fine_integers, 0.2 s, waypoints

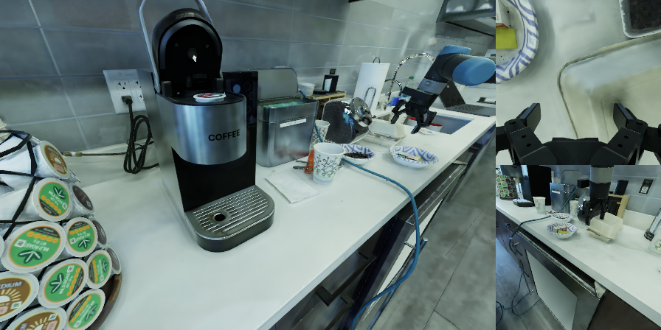R 666 -402 91, 21 4 -98, 96 -19 20, 85. Camera 364 613 353, 72 -50 -48, -57 -82 0
66639,-40191,9095,23253,19314,2790,8476

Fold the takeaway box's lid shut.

66684,-39277,7899,23241,19649,2289,8453
